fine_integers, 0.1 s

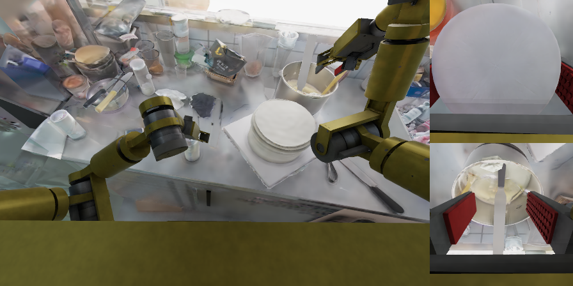R 596 -388 328, 46 -6 -89, 14 99 0, 55. L 452 72 129, 42 -9 -90, -22 -98 0, 79. Base. Head 0 57. Camera 60 0 707, 54 -2 -84, 0 -100 3
59559,-38784,32822,1832,26583,-388,5524,45213,7189,12860,29987,-3273,6851,7945,0,0,0,3,9990

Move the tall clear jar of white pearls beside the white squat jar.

59550,-38796,32828,1837,26584,-388,5508,45213,7189,12860,29987,-3273,6851,8254,-4,-1,4,0,9978
